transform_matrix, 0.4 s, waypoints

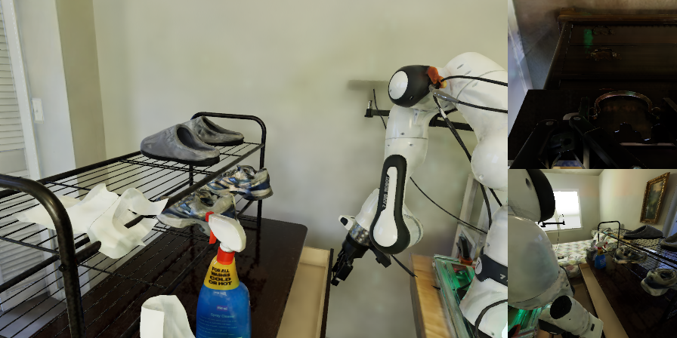R 343 -257 -89, 36 3 -93, -8 100 0, 72. Camera 294 678 529, 34 -90 -27, -93 -37 4
matrix: -0.930 -0.080 0.358 0.343 -0.074 0.997 0.030 -0.257 -0.359 0.001 -0.933 -0.089; gripper: 0.072

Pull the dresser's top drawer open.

matrix: -0.949 -0.080 0.304 0.319 -0.075 0.997 0.028 -0.261 -0.305 0.004 -0.952 -0.093; gripper: 0.088
